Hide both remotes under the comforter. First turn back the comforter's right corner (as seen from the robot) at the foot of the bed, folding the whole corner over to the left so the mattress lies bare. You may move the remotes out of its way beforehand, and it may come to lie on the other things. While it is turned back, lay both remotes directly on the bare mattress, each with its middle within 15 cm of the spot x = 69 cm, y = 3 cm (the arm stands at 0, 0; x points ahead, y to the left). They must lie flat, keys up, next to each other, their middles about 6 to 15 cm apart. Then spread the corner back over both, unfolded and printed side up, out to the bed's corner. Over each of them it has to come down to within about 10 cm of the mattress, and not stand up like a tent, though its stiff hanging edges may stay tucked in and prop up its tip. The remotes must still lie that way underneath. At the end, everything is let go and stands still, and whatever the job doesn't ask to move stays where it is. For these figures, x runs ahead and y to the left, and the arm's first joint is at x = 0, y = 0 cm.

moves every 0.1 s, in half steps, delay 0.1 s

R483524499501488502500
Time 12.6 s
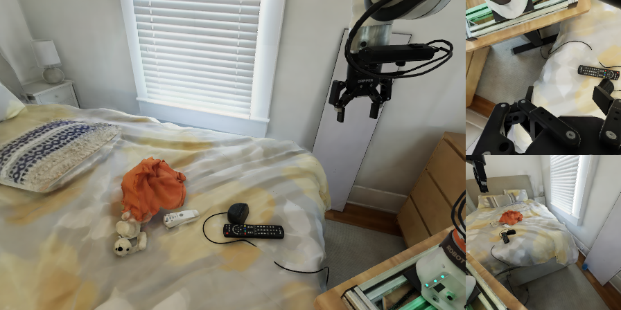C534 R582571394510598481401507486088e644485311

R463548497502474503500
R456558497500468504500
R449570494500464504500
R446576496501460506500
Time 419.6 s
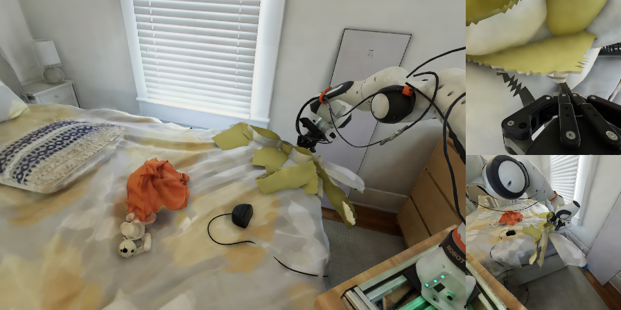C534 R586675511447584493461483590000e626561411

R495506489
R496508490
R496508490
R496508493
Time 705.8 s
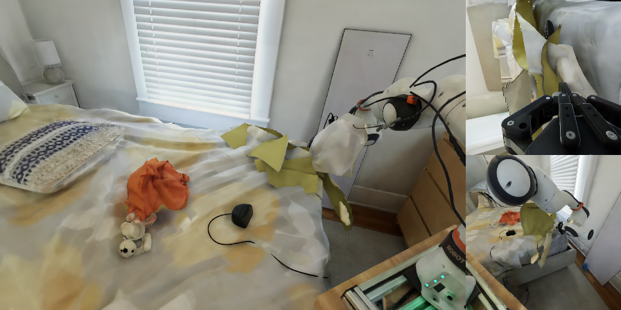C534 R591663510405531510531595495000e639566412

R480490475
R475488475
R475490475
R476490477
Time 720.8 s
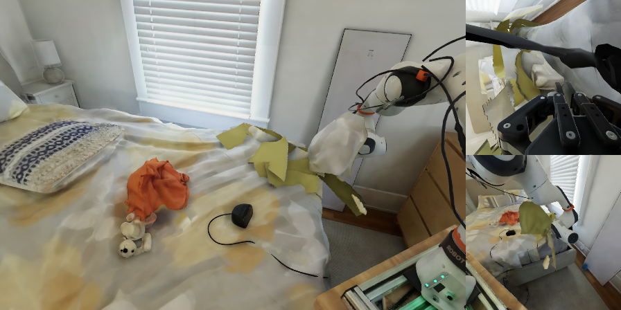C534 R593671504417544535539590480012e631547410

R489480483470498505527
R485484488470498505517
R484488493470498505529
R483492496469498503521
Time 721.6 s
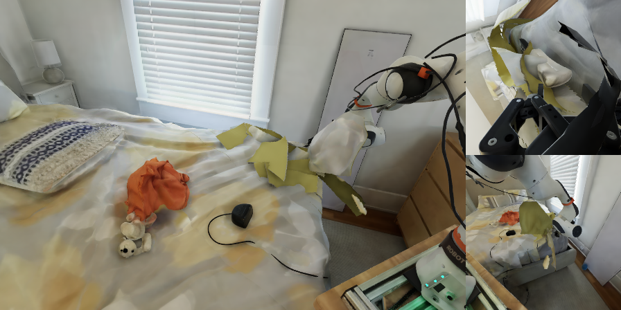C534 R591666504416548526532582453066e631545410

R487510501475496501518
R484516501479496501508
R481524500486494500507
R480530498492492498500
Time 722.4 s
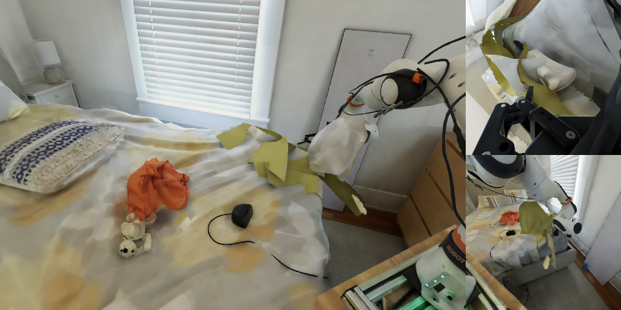C534 R586668505416550520530575441088e629549410

R480510494
R478510495
R478512495
R478512495
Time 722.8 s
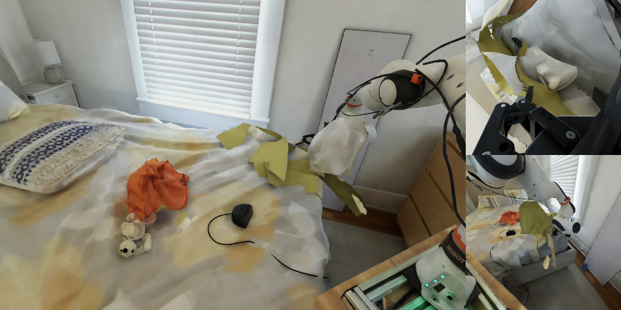C534 R583668504415550519530575441088e628549410

R479512497
R477514498
R477514498
R477514498
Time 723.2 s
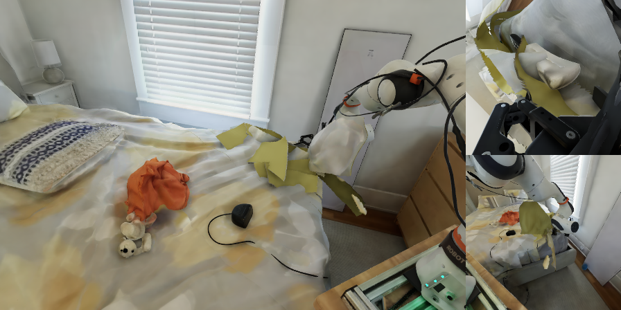C534 R580669504415550518531575441088e627549410

R483512499
R486510500
R487508499
R487508499
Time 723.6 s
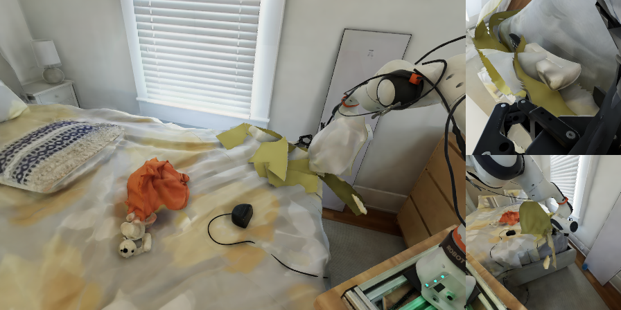C534 R580669504416550518532574441088e626549410

R487508499
R487508499
R487508499
R490506499
R496504500
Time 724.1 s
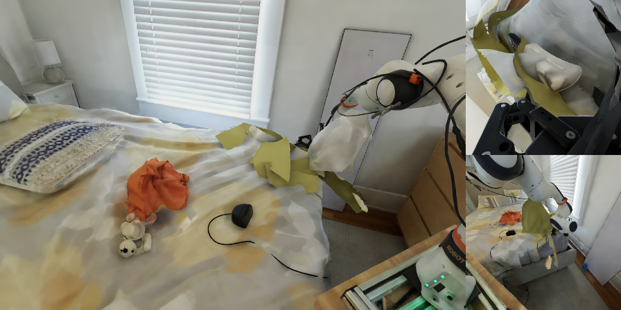C534 R579670503416550518532574441088e626549410

hold
hold
hold
hold
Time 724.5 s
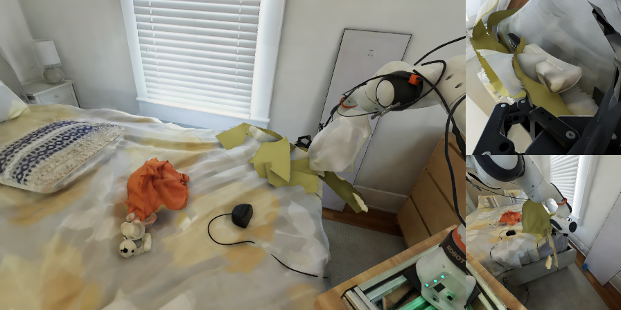C534 R578670504416550518532574441088e626550410

hold
R503500498500498500484
R505500497500498500484
R506502494496502500481
R505500492492504503491
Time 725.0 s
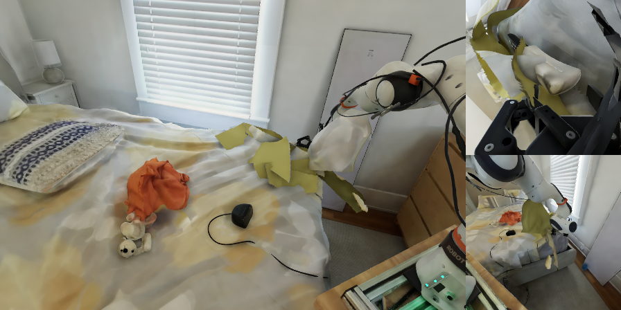C534 R578670504416550519532574441073e626550410

R506500491488506503486
R505502490486508504493
R506498491488506503488
R505500490491502501493
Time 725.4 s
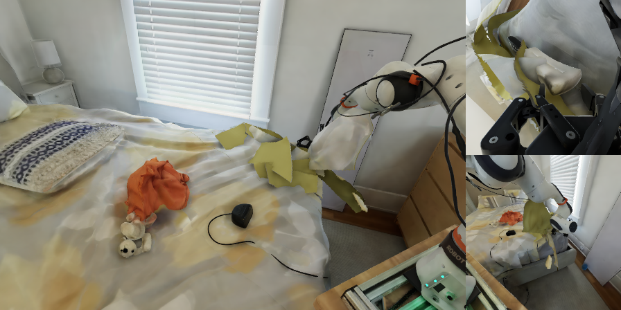C534 R579670504416550519529572437057e626550410

R505498490494502501488
R506500487494500499493
R505500485494500499495
R506504482
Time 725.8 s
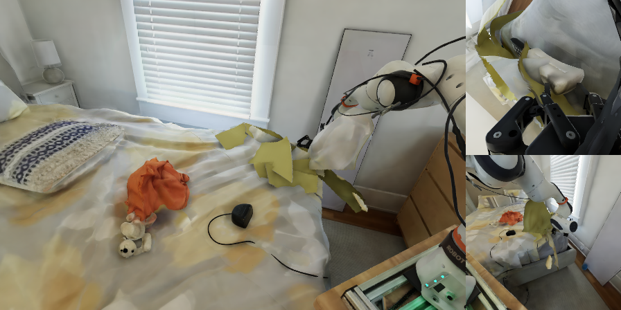C534 R579669505415549520527572436044e626550410

R506504482
R506504482
R506504482
R506504482
R506504482
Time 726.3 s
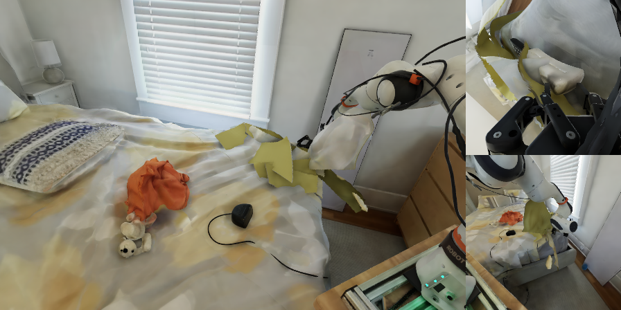C534 R579669505415549520527571435044e626550410

R506504482
R507504484
R505504485
R504504488
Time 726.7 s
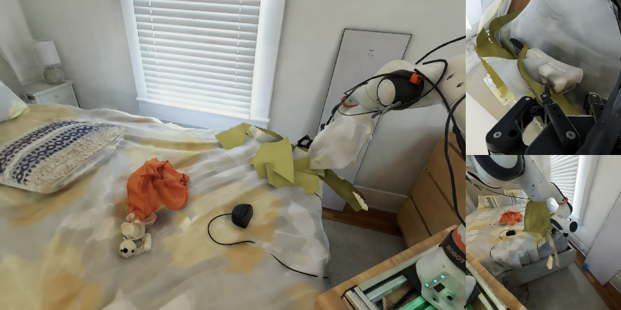C534 R579669504415550519527571435044e626549410

R503504489
R503504489
R502504492
R502504492
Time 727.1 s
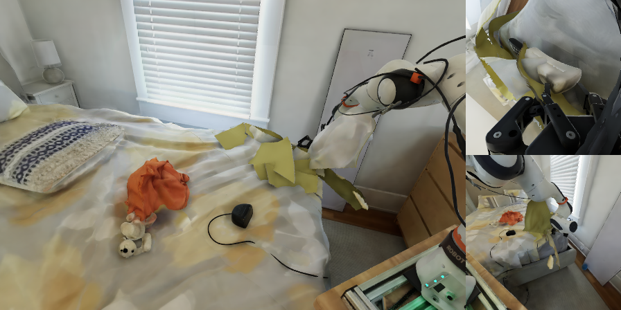C534 R579669504415550519527571434044e626549410

R501504494
R501504494
R501504494
R500504496
R501504497
R501504497
R501504497
R501504497
R501504497
R501504497
R501504497
R502506499500498500509
R503510498500498500509
R506510501498500501514
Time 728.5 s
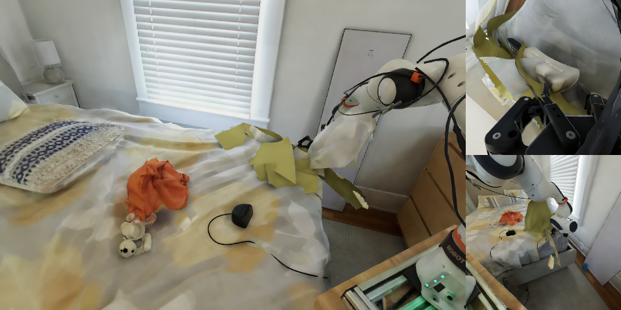C534 R579669503416551518528570434050e626548410

R505508508498502501508
R505508511498502501514
R504506518499502503508
R506508520499504503514
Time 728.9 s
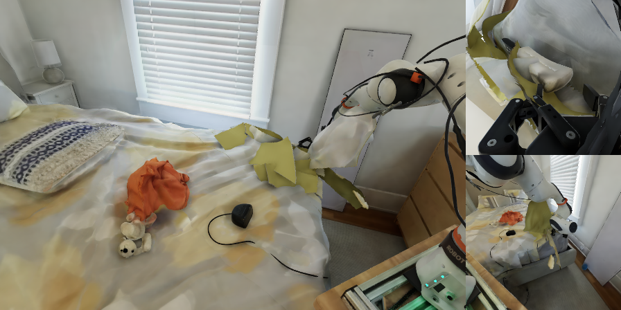C534 R580671501416552517529568433067e626549410

R507504526500504504508
R505504527500504504508
R506500529
R504498528502504503500
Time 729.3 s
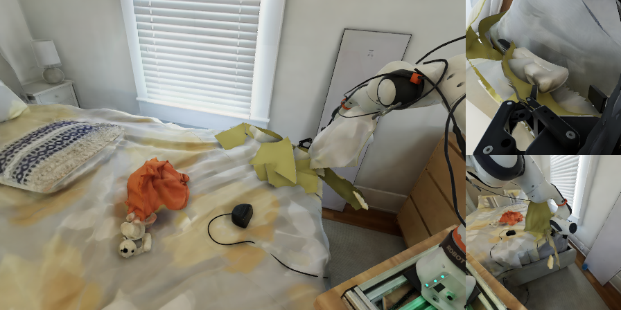C534 R580672500416552516529567432078e626549410

R499498529503504505500
R495498527503504505500
R494498525503504505500
R492498524505504504500
R489498524505504504500
R486498523505504504500
R483498522505504504500
R481498519505504504500
R478498518505504504500
R476498518505504504500
R475498516505504504500
R475498516505504504500
R475498516505504504500
R475498516505504504500
R475498516505504504500
R475498516505504504500
R476498515505504504500
R477498517504504502500
R477498517504504502500
R477498517504504502500e504508502
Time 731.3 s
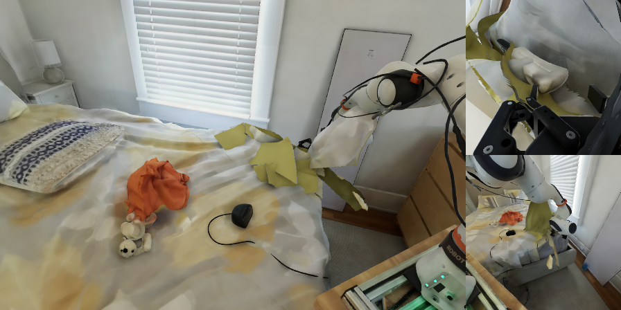C534 R580673500416552516528567431077e626549410

R477498517504504502500e504508502
R479498515
R484496512
R486496511
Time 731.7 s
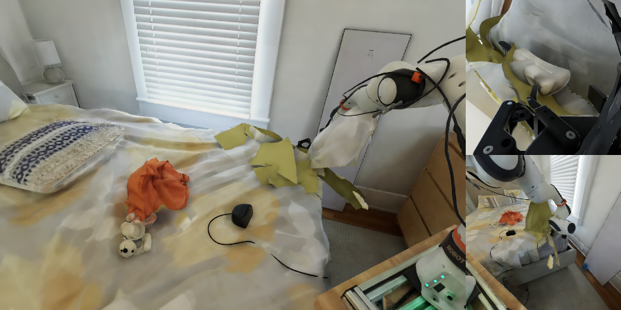C534 R578673500416552517527567431078e627549410

R487496510
R487496510
R489496512
R489496512
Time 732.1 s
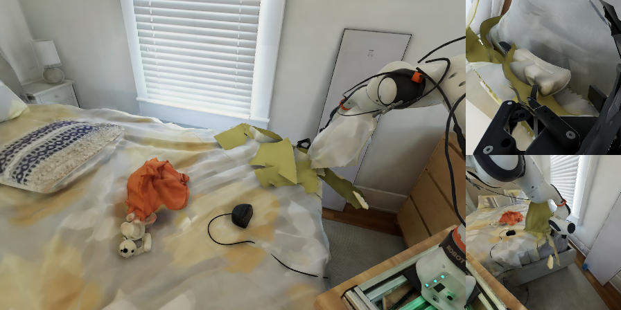C534 R578673500416552518527567431078e627549410

R489496512
R489496512
R489496512
R489496512
R489496512
R489496512
R491492513504498502510
R494488513504498502510
R497488514504500502508
R504492514
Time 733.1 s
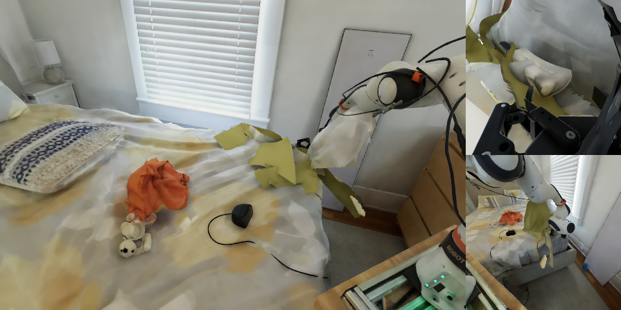C534 R577673500416551517527567431088e627549410

R502490518507494503500
R499490522509490504500
R497490525514486503500
R495488529515482505500
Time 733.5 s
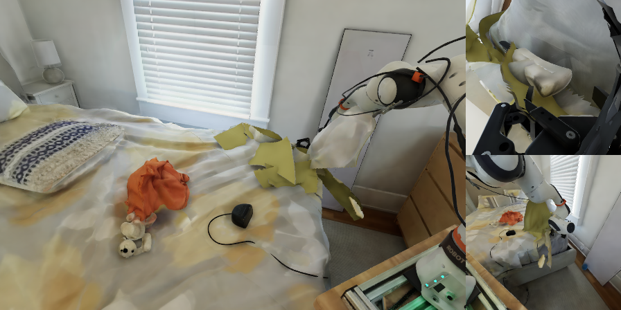C534 R577673500416551517528568432088e627550410

R493488530516480507500
R492488533516478507500
R493488535519478507500
R493488535519478507500
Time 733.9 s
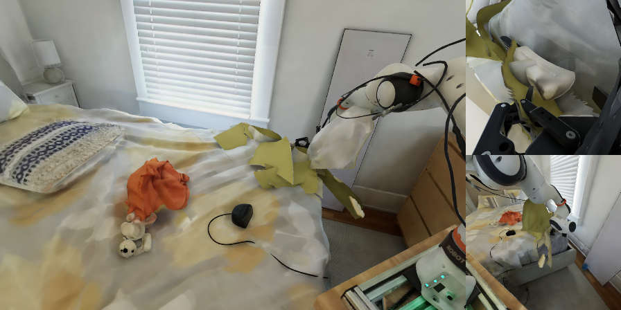C534 R575672502415551513532571437088e627552411

R496490531516484507500
R500490526510488505500
R503492524508492505500
R506492520507492503500
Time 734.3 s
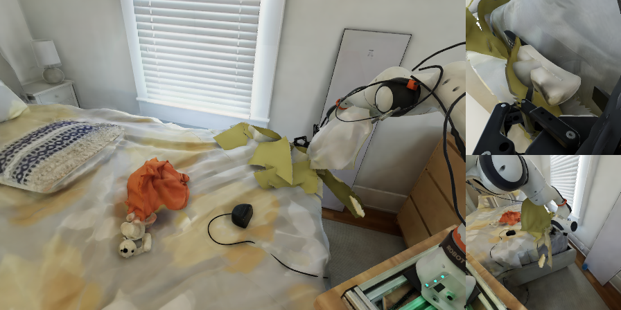C534 R574672503413549510535574442088e627555411

R507492519507494503500
R507492519507494503500
R509492518505496504500
R508492516
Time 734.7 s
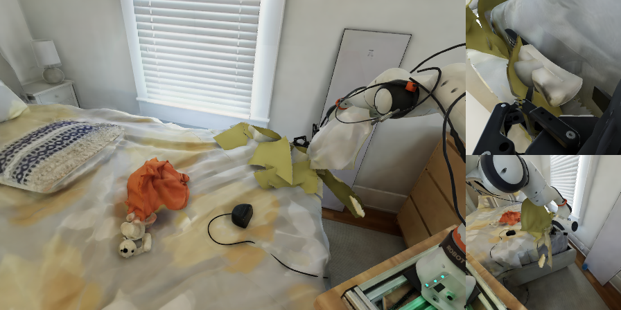C534 R574672504413548509535575444088e628557411

R507494512
R505494508
R503494505
R501496502
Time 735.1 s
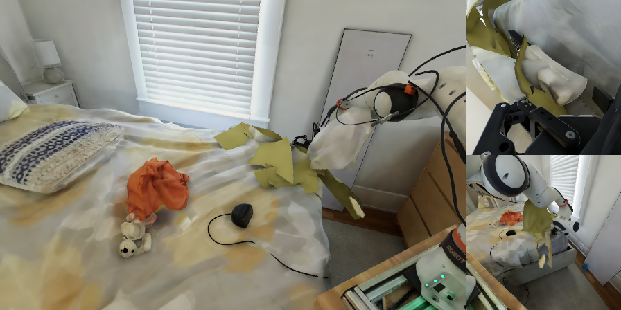C534 R574671506412547509535576445088e629559412

hold
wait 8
R500502500497506499500
R500504500494510499500
R499508503491516501500
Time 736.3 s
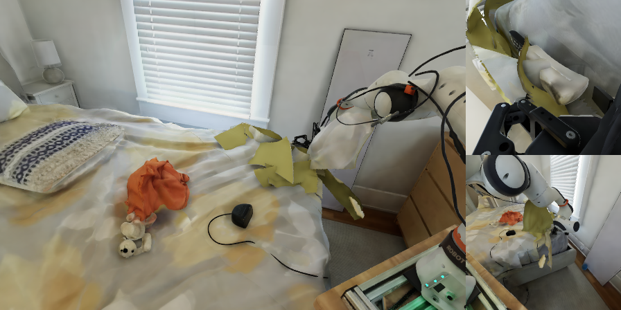C534 R574671506412547509535576445088e629559412

R499510506491520501500
R495512508491524501500
R495514508490526499500
R495516508492522498500
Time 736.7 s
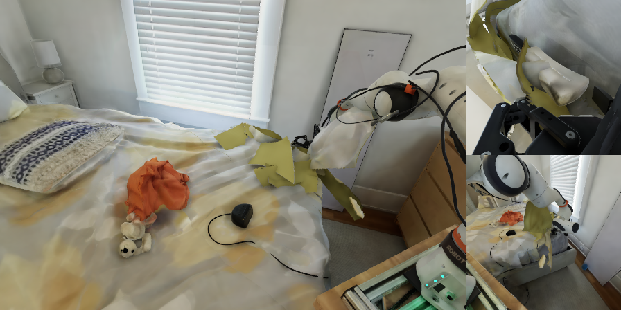C534 R574672506412546512530574441088e628559412

R494518506493518497500
R494518506495514496500
R493518507495512496500
R491520508498510497500
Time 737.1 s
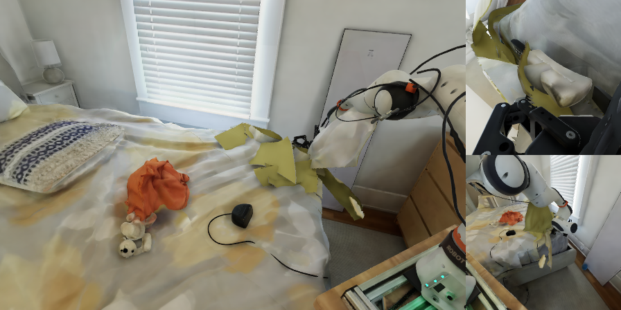C534 R573672507412545515527573437088e628558412

R489520509498510497500
R487520510500508496500
R486520511500508496500
R486520511500508496500
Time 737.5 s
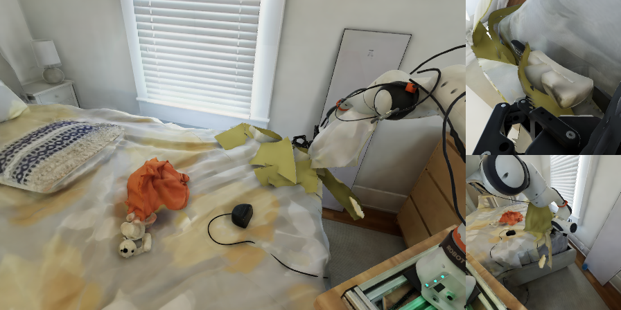C534 R572672507412546516526573436088e628558412

R489520512500508496500
R490520511500508496500
R493520511500508496500
R493520511500508496500
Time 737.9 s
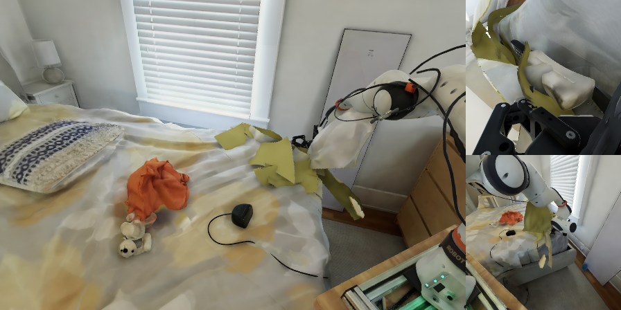C534 R572672507413546516527572436088e627558411

R493520511501508497500
R495520508501506497500
R497520507
R497520507
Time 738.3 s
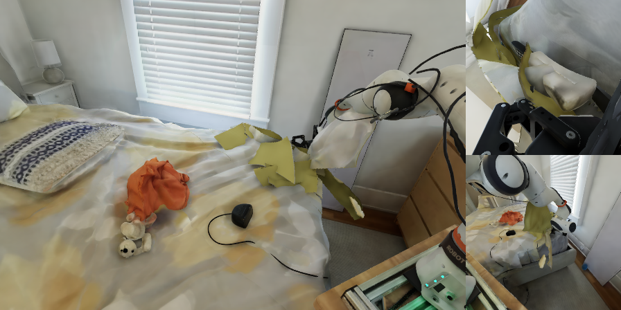C534 R571672508413546517526572436088e627558411

R497520507
R497520507
R497520507
R497520507
R497520507
R497520507
R497520507
R500518504501504497495
R501518502501504497495
R504516500501504497491
R503514498501504497495
R505514497501504497492
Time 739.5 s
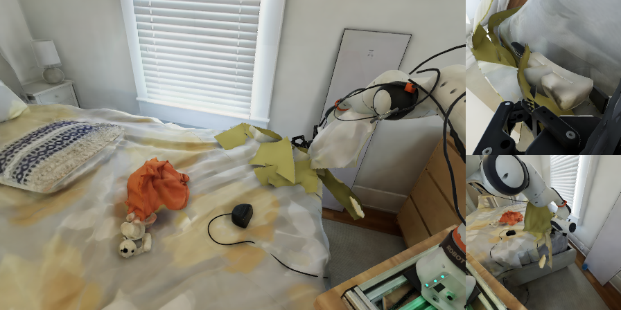C534 R572672508413547517526572435079e627558411

R506514494502504499495
R507514493502502499491
R505516490502502499495
R506514487503500498492
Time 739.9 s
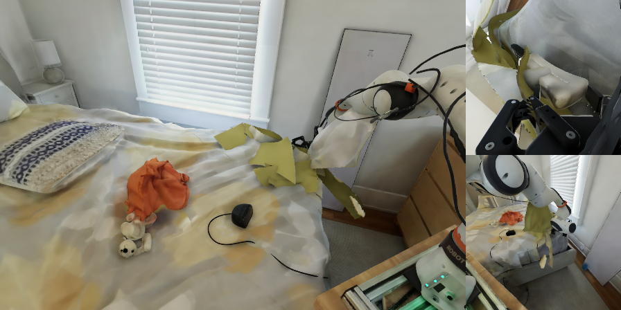C534 R572673508413547518525571435070e627558411

R508514486503500498494
R509516485503500498489
R511516484503500498489
R511516484503500498460
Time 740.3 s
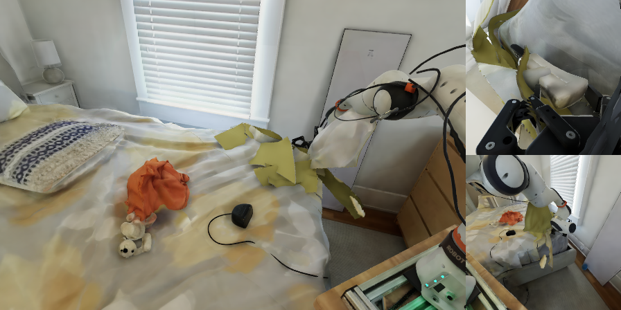C534 R572673508413547518525571435070e627558411

R509516485503500498460
R508516483503500498460
R508516483
R508516483
R508516483
R508516483
R508516483
R508516483
R508516483
R508516483
R508516483
R508516483
R508516483
R508516483
R508516483
R508516483
R508516483
R508516483
R508516483
R508516483
R508516483
R509510485
R510506486
R511500488
R513496490
R514490492505498497490
R515486493505498497490
R516480495505498497490
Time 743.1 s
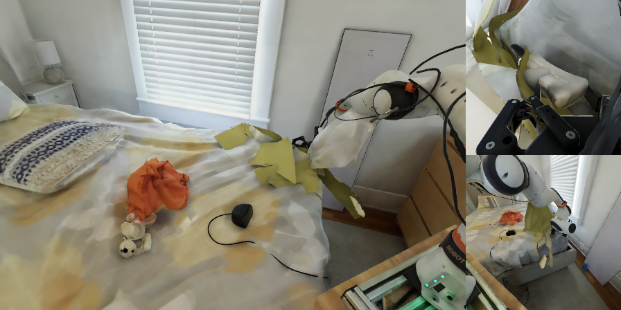C534 R572673508413546518525572435069e627558411

R516476495505498497490
R517472497505498497490
R516466499505498497490
R516462499505496497490
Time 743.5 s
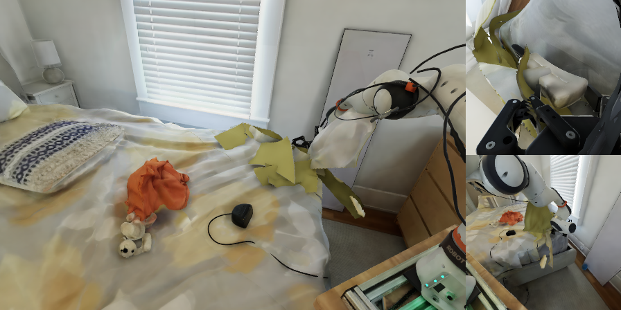C534 R573672508414547519525572435069e627557411

R514460500506496499490
R513456501506496499490
R510454501506496499490
R507458500506496499490
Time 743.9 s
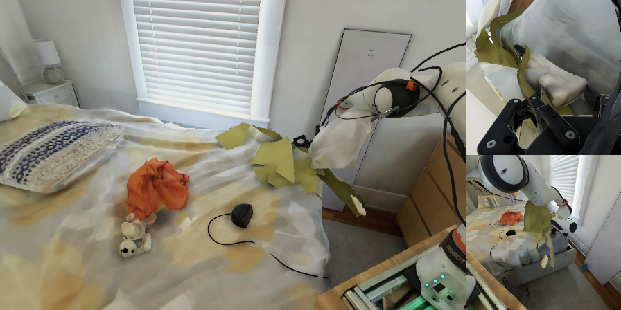C534 R574671509414547519526572436067e627556411

R506460499504496500490
R506464499
R503468498
R503468498
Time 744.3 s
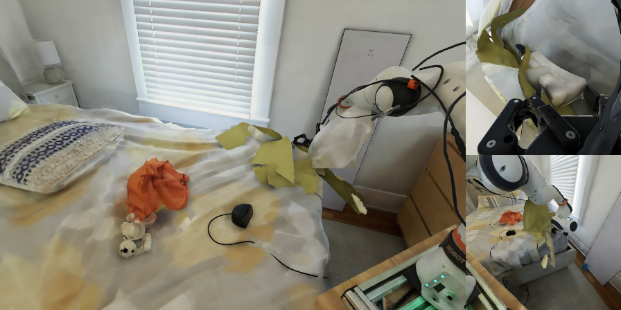C534 R574670509414548519526573436066e628555411

R503468498
R505472497
R505478497
R504488495
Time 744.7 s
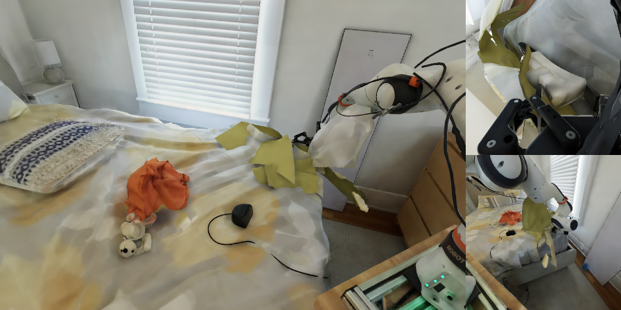C534 R575667509414548519527573438066e628553411

R501496494
R500504493
R500506496
R501506497
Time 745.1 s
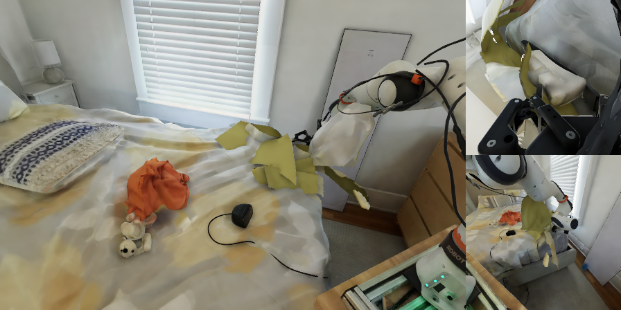C534 R575665509414547519527574438065e628551411

R502506499
R502506499
R501506502
R501506502
